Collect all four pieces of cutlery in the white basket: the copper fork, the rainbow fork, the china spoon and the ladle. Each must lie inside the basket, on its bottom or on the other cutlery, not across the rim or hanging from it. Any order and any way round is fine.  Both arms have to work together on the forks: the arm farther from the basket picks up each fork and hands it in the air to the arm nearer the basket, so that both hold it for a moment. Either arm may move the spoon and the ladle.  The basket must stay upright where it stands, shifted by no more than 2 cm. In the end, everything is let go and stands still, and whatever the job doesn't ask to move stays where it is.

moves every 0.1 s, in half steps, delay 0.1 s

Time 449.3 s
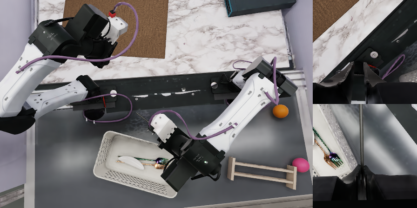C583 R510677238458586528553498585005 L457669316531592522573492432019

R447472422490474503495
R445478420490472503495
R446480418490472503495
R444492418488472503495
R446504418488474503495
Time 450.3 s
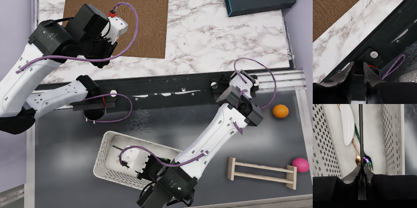C583 R494685218453587516532499595005 L457669316531592522573492432019

R482550471486494505495
R484554475488496505495
R484546475485496507496
R480532471483496509495
R478526472483498509495
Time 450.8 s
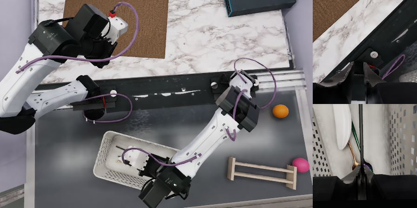C583 R494698218454587516530498595005 L457669316531592522573492432019

R480514473485498507495
R480502473485498507495
R482502477488498505495
R485508481490498503495
R489510483490498503495
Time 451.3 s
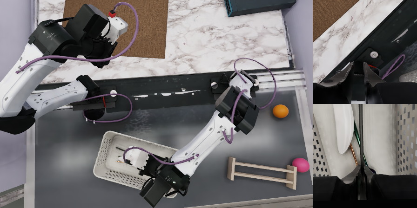C583 R493703217452587513530502595005 L457669316531592522573492432019

R489512483490498501495
R489508483490498501495
R487504481490498503495
R489504481490496503495
R489502483492496501495
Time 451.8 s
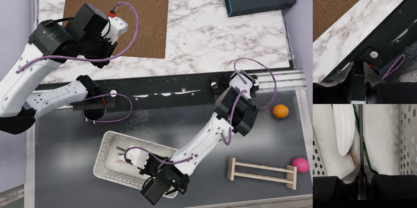C583 R493706216452587513530502596005 L457669316531592522573492432019

R489502485492498501495
R491502485492498501515
R493502485492498501515
R493502485492498499514
R491496485492498501500
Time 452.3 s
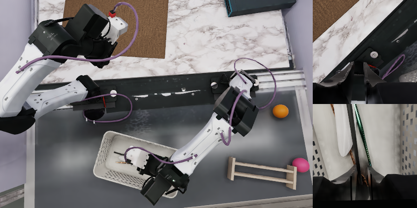C583 R493707216451586512529503596019 L457669316531592522573492432019

R493496487494498500500
R495494490
R497494492
R494492494
R494492496
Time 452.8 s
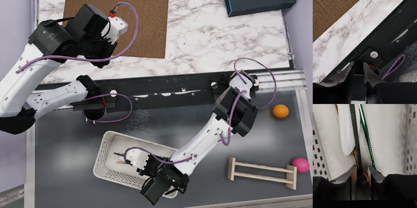C583 R493707215452587510528505596019 L457669316531592522573492432019

R494492496
R494492496
R494492498
R496494498
R498496500
hold
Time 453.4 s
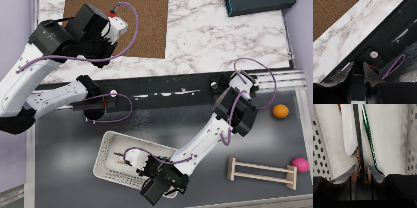C583 R493706214451587509528506596019 L457669316531592522573492432019

hold
R498488502
R500476502
R500448502
R504426506
R505394508
R509374513
R515376517504500496500
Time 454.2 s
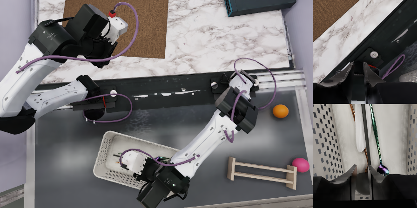C583 R490695211449586506527509596020 L457669316531592522573492432019

R520390523508500495500
R528430530511500491500
R528460530513500489500
R526498528515500487500
R523514522515500489500
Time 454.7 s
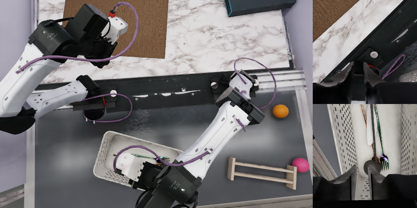C583 R490674211447585504527513595020 L457669316531592522573492432019

R517518517511500491500
R513512513509502493500
R509508509506502496500
R509506509504502496500
R508506507
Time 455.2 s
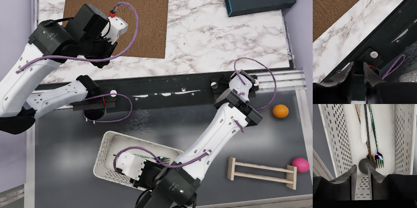C583 R491675213450586507528508596020 L457669316531592522573492432019

R504506506
R504504504
R502504504
R502504502
R500504502
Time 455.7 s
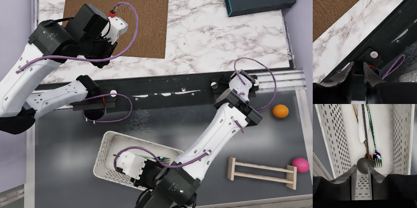C583 R492675213451587508528506596020 L457669316531592522573492432019

R500504502
hold
hold
hold
hold
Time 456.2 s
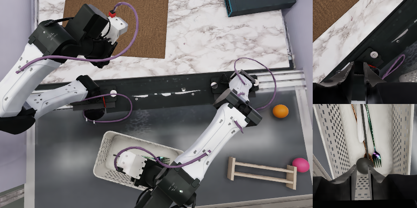C583 R492676214452587509528506596020 L457669316531592522573492432019

hold
hold
hold
hold
hold
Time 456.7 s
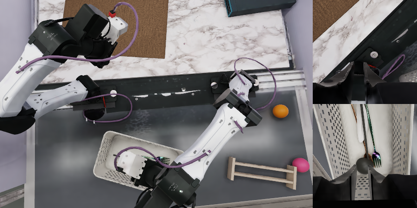C583 R492676214452587509528506596020 L457669316531592522573492432019

hold
hold
hold
hold
hold
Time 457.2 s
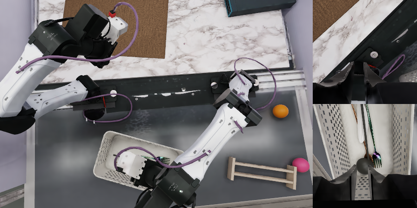C583 R492676214451587509528506596020 L457669316531592522573492432019

hold
hold
hold
hold
hold
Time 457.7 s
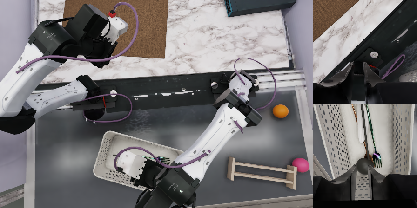C583 R492676214451587509528506596020 L457669316531592522573492432019

done
